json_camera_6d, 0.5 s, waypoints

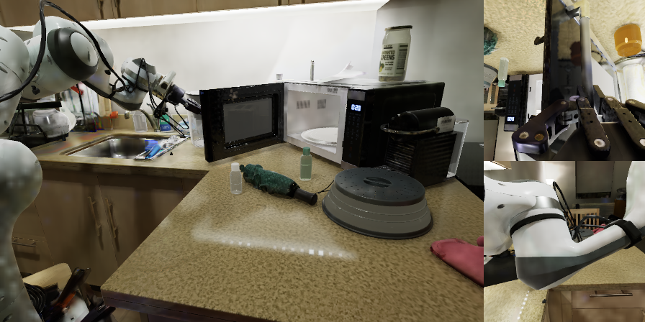R -140 -186 1112, 84 49 24, -9 -32 94, 16. Camera 387, -4 -94 -33
{"arm": {"position": [-0.140, -0.186, 1.112], "rotation": [-0.539, 0.812, 0.224, -0.086, -0.318, 0.944], "gripper": 0.016}}

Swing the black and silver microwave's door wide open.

{"arm": {"position": [-0.143, -0.189, 1.119], "rotation": [-0.544, 0.809, 0.224, -0.099, -0.327, 0.940], "gripper": 0.000}}
